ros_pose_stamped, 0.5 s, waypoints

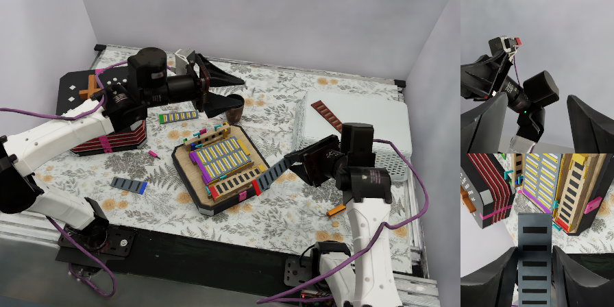R 187 -183 247, 62 46 -63, -45 -45 -77, 28. L 240 -32 398, 49 -86 -13, 19 -4 98, 50. Camera -328 -114 988, 56 9 -82, 17 -98 1
right_pose: {position: {x: 0.1870, y: -0.1827, z: 0.2474}, orientation: {x: -0.826, y: 0.367, z: -0.210, w: 0.374}}
right_gripper: {position: 0.0284}
left_pose: {position: {x: 0.2402, y: -0.0317, z: 0.3984}, orientation: {x: 0.711, y: 0.245, z: 0.121, w: 0.648}}
left_gripper: {position: 0.0504}

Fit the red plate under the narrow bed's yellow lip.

right_pose: {position: {x: 0.2146, y: -0.1256, z: 0.4034}, orientation: {x: -0.718, y: 0.279, z: -0.166, w: 0.615}}
right_gripper: {position: 0.0000}
left_pose: {position: {x: 0.2279, y: -0.0385, z: 0.4224}, orientation: {x: 0.691, y: 0.243, z: 0.086, w: 0.675}}
left_gripper: {position: 0.0515}
